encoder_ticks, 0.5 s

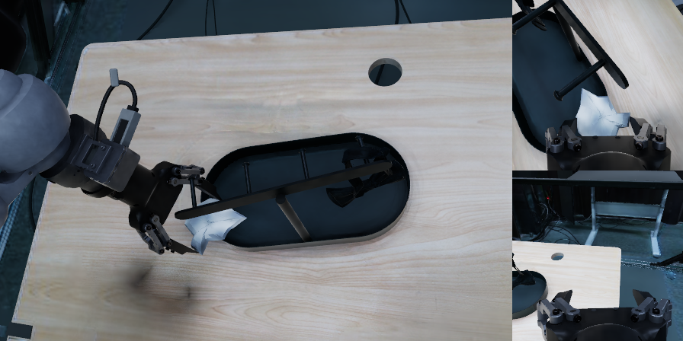R joints -83 42 19 137 59 -34 35, 423 -203 202, 81 13 -57, 14 -99 -1, 90. L joints 13 -37 32 -78 1 -5 74, 455 248 55, -10 -37 -92, -94 35 -4, 76. Camera 291 -1 706, 34 26 -90, 10 -97 -24
1104,2524,2259,3604,2723,1657,2448,90,2201,1631,2415,1161,2060,1989,2885,76

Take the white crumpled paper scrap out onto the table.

1104,2524,2259,3604,2723,1657,2448,90,2288,1704,2451,929,2112,2057,2819,70
